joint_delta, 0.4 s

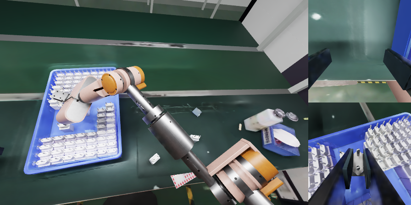R joints 159 -108 -128 -36 57 65 -38, 581 173 145, 21 67 -71, 95 -30 0, 13. L joints -115 -86 102 -111 -13 131 -19, 458 405 97, 3 -3 -100, 2 -100 3, 78. Camera 346 -63 572, 47 -17 -86, -13 -98 13

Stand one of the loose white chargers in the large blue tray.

R480499466543534453467487
